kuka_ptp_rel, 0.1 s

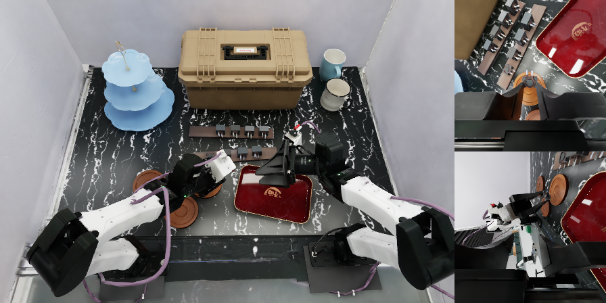R joints 21 66 25 16 -55 68, 194 -69 170, 21 95 -24, 1 -25 -97, 58. L joints -44 70 30 3 3 21, 235 73 81, 53 -60 -59, -83 -49 -26, 30. Camera -164 50 946, 49 -3 -87, -5 -100 0

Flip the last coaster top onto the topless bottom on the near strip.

R: GRIP(58.5)
L: PTP_REL {A1 -0.48, A2 -1.05, A3 -2.11, A4 3.51, A5 0.84, A6 2.63}
L: GRIP(18.8)
